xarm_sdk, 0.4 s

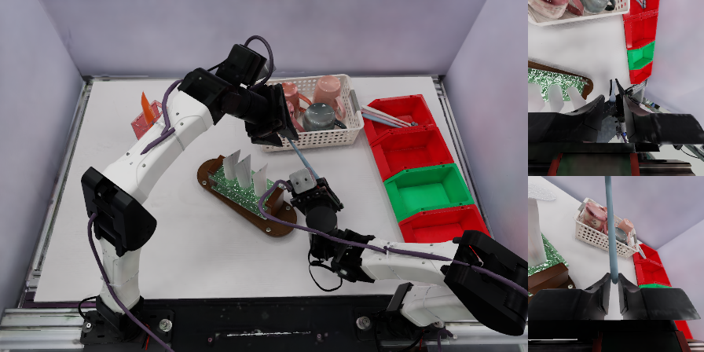R 287 -130 150, 99 5 -12, 11 -86 50, 12. L 338 -50 260, 27 -62 -74, -9 -78 62, 40. Camera -173 2 946, 52 -1 -86, -1 -100 0
right.set_servo_cartesian([286.7, -130.3, 149.6, 103.9, -58.8, 81.0])
right.set_gripper_position(114)
left.set_servo_cartesian([338.2, -49.9, 259.8, 140.0, -15.5, 6.3])
left.set_gripper_position(373)

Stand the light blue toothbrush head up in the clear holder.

right.set_servo_cartesian([286.7, -130.5, 149.6, 103.8, -58.8, 81.0])
right.set_gripper_position(0)
left.set_servo_cartesian([338.7, -49.3, 261.8, 140.0, -15.5, 6.3])
left.set_gripper_position(0)
